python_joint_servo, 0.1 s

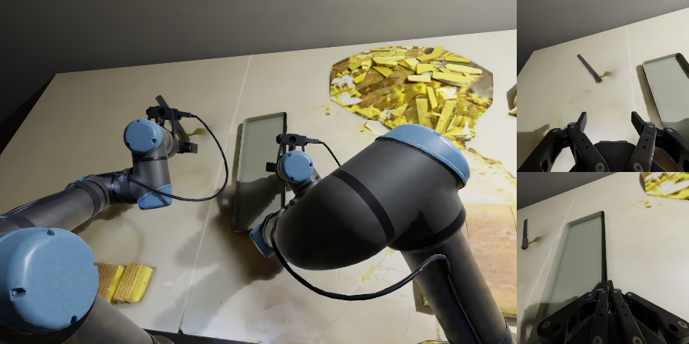R joints -47 -128 -109 3 81 40, 640 38 27, 55 27 -79, 9 -96 -27, 4. L joints -80 -98 -122 -15 101 13, 601 338 191, 55 27 -79, 8 -96 -27, 87. Camera 0 -199 937, 54 28 -79, 16 -96 -23
right.servo_j([-0.816, -2.235, -1.905, 0.059, 1.419, 0.691])
right.gripper.move(0.004)
left.servo_j([-1.401, -1.705, -2.122, -0.263, 1.771, 0.224])
left.gripper.move(0.087)

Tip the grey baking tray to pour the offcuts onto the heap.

right.servo_j([-0.816, -2.250, -1.905, 0.075, 1.419, 0.692])
right.gripper.move(0.022)
left.gripper.move(0.088)
